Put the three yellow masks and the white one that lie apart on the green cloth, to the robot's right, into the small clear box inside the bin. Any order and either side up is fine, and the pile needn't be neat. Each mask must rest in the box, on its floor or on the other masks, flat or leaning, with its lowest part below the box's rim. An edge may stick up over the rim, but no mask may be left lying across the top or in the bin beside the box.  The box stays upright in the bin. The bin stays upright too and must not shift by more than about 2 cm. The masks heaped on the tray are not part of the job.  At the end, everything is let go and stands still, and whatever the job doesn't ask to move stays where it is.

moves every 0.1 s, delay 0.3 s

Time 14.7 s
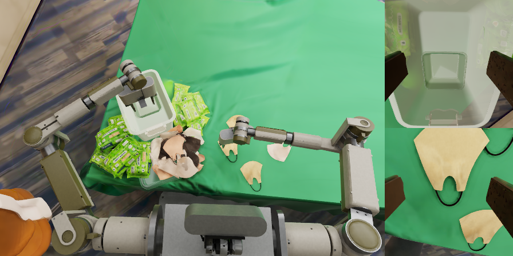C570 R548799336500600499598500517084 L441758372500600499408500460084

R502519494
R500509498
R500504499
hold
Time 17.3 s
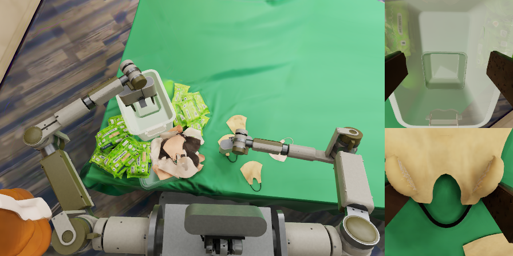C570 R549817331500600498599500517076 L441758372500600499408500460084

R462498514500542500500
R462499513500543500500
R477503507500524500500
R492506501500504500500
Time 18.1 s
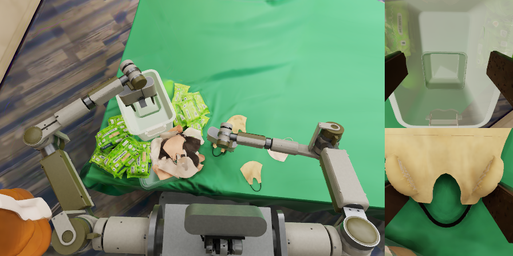C570 R533816337499600499587500450078 L441758372500600499408500460084

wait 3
R500490500 L511502496500494500500
R500479500 L521505492500488500500
R514470490497492500500 L540509485500480500500
R530465480494486499500 L555511480500471500500
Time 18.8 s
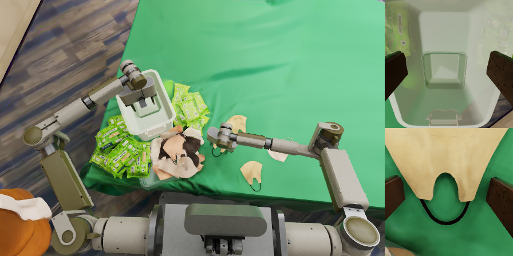C570 R533815337499600498587500450084 L442758371500600500410500455084

R544477474492482499500 L561512478500470500500
R552490468490477500500 L562513477499469500500
R554495464489477501500 L563513477499469500500
R554495466489477502500 L563513477500470500500
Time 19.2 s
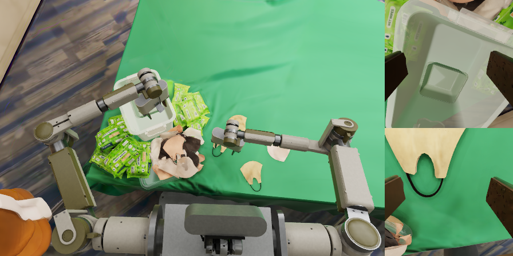C570 R541804330500600492593497464084 L460762365500600500431500427084

R553499464489478503500 L564513476500470501500
R549503462489479503500 L563513476500469501500
R532514463494489502500 L562518477500469500500
R517524466 L560523477500469500500
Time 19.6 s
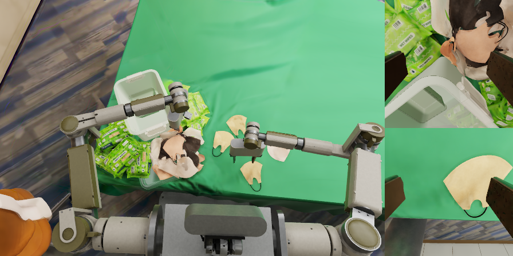C570 R566801312504597475600497507084 L490768353499600500481499402084

R510525471 L558530477499468500500
R505523479 L554535478499469500500
R502516488 L547543480499469500500
R501509496 L541548483500468501500
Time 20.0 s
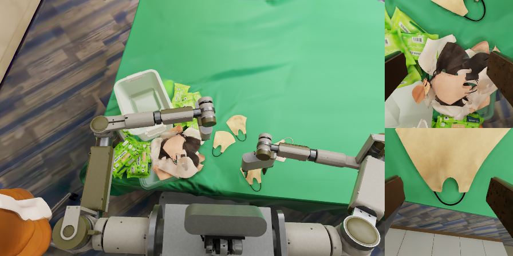C570 R575808299505595470599500517084 L512776345499600499526500404084

R500504500 L525551489500470501500
L511552492499474500500
L503545496499481500500
L501539497499486500500
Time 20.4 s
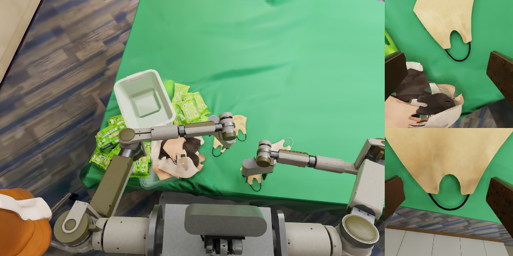C570 R576814295505595470599500516084 L531795337499600499569500428084

L500524497500493500500
L500511498
L500504499
hold
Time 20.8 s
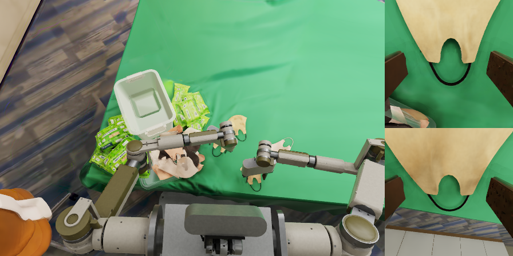C570 R576814295505595470599500516084 L532813336499600498586500449084

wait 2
R503504494500499500500 L503503501499499500500
R507509488500498499500 L505506501
R505508494 L504505503
R500504501 L504503504
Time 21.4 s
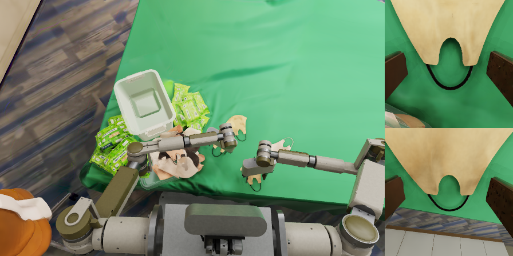C570 R576814295505595470599500517084 L532815337498600499587501450084

R499502501 L502502503
R500502500 L501502501
hold
hold
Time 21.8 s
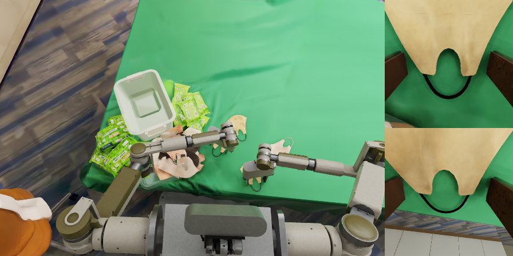C570 R577817292507595469598499518084 L533817338498600498587500451084

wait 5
L500500500500500500490
L500501499500500500490
hold
hold
